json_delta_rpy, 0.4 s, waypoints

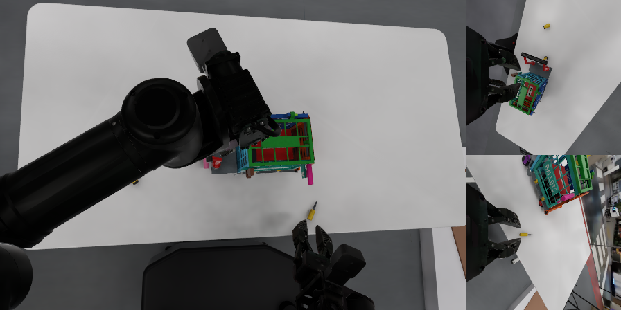R 249 -144 44, 63 -28 -72, -43 -90 -2, 32. L 420 60 226, -5 -24 -97, 41 -89 20, 38. Camera 300 194 843, 15 -18 -97, -3 -98 18

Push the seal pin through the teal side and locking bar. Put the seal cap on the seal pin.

{"right": {"position": {"x": -2.1, "y": -3.1, "z": -4.2}, "rotation": {"roll": -2.1, "pitch": -0.6, "yaw": -1.8}}, "left": {"position": {"x": -1.8, "y": 35.4, "z": -1.2}, "rotation": {"roll": 0.2, "pitch": -4.2, "yaw": -20.4}, "grip": 0.40}}
